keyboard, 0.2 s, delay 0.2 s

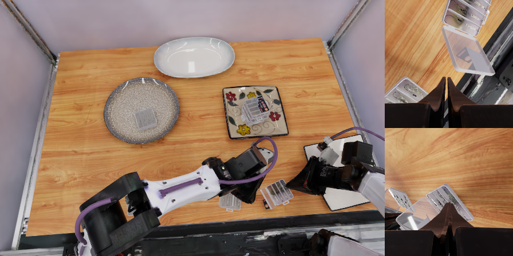R 313 767 148, -49 83 28, 76 56 -32, 0. L 187 756 105, 63 78 -3, 62 -52 -59, 0. Camera 795, 0 91 40, 100 0 0

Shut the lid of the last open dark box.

-
